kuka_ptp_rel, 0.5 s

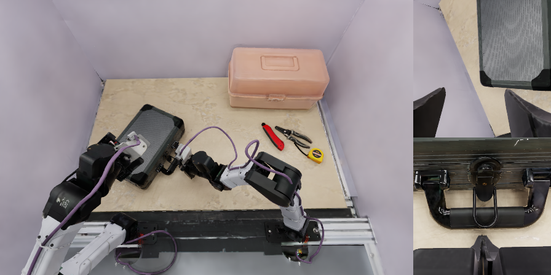R joints 57 117 53 38 -3 -2, 266 125 19, 43 78 -44, 87 -48 0, 0. L joints -27 42 66 -60 -23 34, 208 296 290, 83 2 -56, -42 -65 -64, 73. Camera -83 7 925, 47 0 -88, -1 -100 -1

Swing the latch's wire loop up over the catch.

R: PTP_REL {A1 0.15, A2 -0.80, A3 0.73, A4 -0.18, A5 -0.04, A6 0.11}
L: GRIP(71.9)
